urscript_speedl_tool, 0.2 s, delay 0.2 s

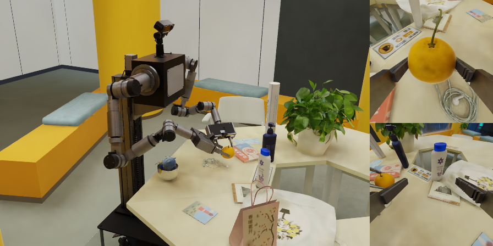R 186 682 1478, 84 50 20, 23 0 -97, 92. L 238 800 1719, 24 65 -73, -95 0 -32, 69. Base. Camera 887, 0 34 94, 100 0 0

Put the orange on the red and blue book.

speedl(in_tool([0.000, 0.000, 0.000, 0.00, 0.00, 0.00]), a=5) # right
rq_move(0) # right
speedl(in_tool([-0.091, -0.219, -0.112, 0.00, 0.00, 0.00]), a=5) # left
rq_move(116) # left
set_base([0.000, 0.000, 0.00])
